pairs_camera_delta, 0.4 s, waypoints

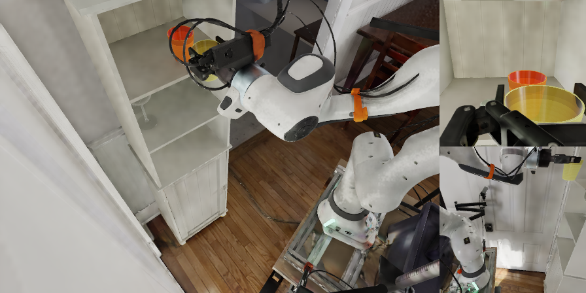R -40 -254 676, -57 -64 51, 82 -47 33, 77. Camera 1385, 0 -59 -81

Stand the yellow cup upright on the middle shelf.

position x=+17 y=+97 z=+141 rotation rx=-1.0 ry=+0.4 rz=+0.7 grip=-40
